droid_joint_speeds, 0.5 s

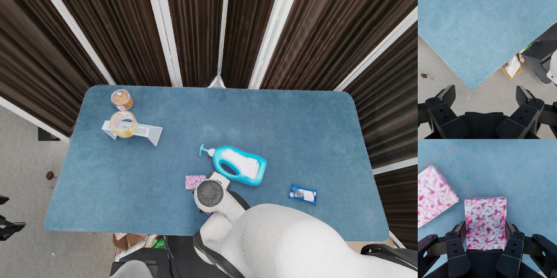R joints 20 11 15 -158 -15 169 34, 294 -11 23, 0 0 -100, -49 -87 0, 54. L joints 29 -41 17 -152 12 111 34, 221 501 315, 0 -1 -100, -65 -76 0, 85. Camera 240 -5 870, 36 1 -93, 5 -100 1

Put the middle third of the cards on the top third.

[0.10, 0.07, -0.06, 0.36, 0.14, -0.28, 1.20, 0.59, 0.00, 0.00, 0.00, 0.00, 0.00, 0.00, 0.00, 0.00]
